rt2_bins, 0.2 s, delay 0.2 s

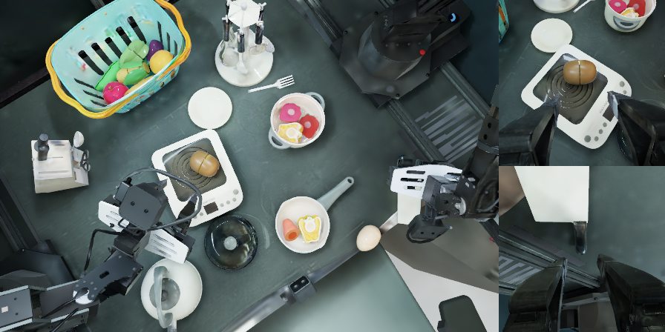R -230 -341 43, 33 -27 -90, 64 77 0, 30. L -12 84 149, 34 -68 -65, -89 -45 1, 50. Camera -123 13 716, 13 -10 -99, -58 -81 1

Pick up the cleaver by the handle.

0 128 128 122 128 128 128 133 128 128 128 128 128 128 50
